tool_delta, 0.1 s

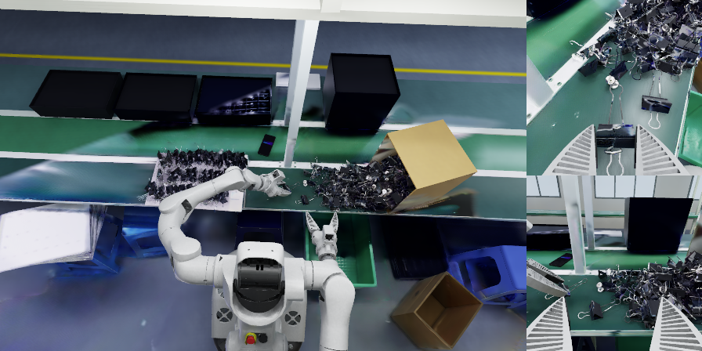R 280 1253 486, 5 38 92, 100 -2 -5, 119. L 134 1357 666, 59 77 27, 42 -1 -91, 51. Camera 1422, 1 88 48, 100 -1 0

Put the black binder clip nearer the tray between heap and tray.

L484481491501500500459
